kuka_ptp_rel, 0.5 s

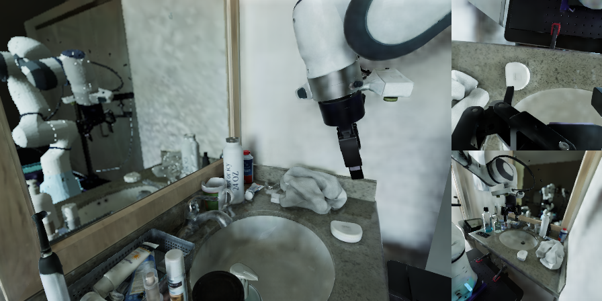R joints -2 -33 2 -142 -15 94 -5, 300 -70 247, -26 -27 -92, -15 96 -24, 88. Camera 288 454 414, 54 -80 -26, -84 -55 -4

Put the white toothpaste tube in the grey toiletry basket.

PTP_REL {A1 -0.01, A2 3.61, A3 -4.68, A4 1.03, A5 -3.47, A6 6.80, A7 -12.70}
